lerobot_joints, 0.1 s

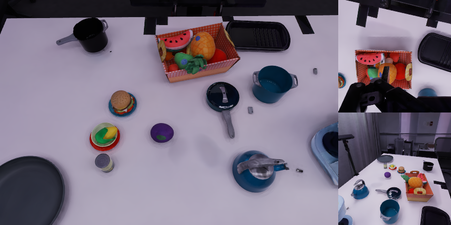R joints 3 -35 9 -140 -2 101 -1, 343 60 430, -6 -13 -99, -22 97 -12, 88. Camera 1074 -137 721, -45 0 -89, 1 100 0
{"j1.pos": 3.5, "j2.pos": -35.3, "j3.pos": 8.9, "j4.pos": -139.9, "j5.pos": -1.7, "j6.pos": 101.2, "j7.pos": -1.4, "grip.pos": 100}

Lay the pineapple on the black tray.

{"j1.pos": 3.0, "j2.pos": -33.3, "j3.pos": 8.5, "j4.pos": -140.5, "j5.pos": -2.1, "j6.pos": 103.9, "j7.pos": -1.7, "grip.pos": 100}
